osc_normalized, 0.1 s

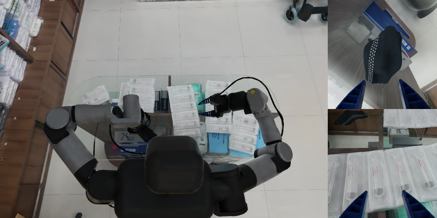R 373 -198 75, 2 82 -58, 100 -2 1, 47. L 278 114 75, -1 -3 -100, -73 68 -1, 45. Camera 14 -9 1178, 31 0 -95, -2 -100 -1

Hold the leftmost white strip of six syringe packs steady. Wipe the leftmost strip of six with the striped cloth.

[-0.004, 0.021, 0.001, 0.008, 0.000, 0.021, 0.09, -0.005, -0.011, 0.000, 0.011, -0.009, -0.019, 0.10]
